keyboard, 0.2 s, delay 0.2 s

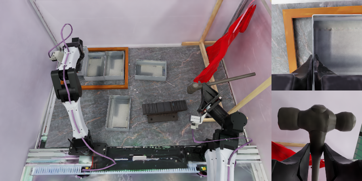R 282 676 381, -63 -11 77, -14 -96 -25, 26. L -404 899 619, -64 77 2, 3 0 100, 3. Camera 998, -1 88 48, 100 2 0

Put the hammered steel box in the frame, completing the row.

R> r1 x26 L> d1 f3 s4 k1 x3
